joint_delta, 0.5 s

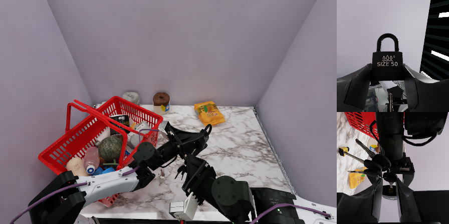R joints 80 58 63 -29 34 -88, 172 -34 344, 67 66 -35, 10 39 92, 25. L joints -49 87 46 59 10 -104, 252 -77 351, 48 -82 30, 0 34 94, 57. Camera -79 30 826, 70 1 -72, 2 -100 1

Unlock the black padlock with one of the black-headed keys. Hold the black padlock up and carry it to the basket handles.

R437466473526422474487 L500500500500500500483
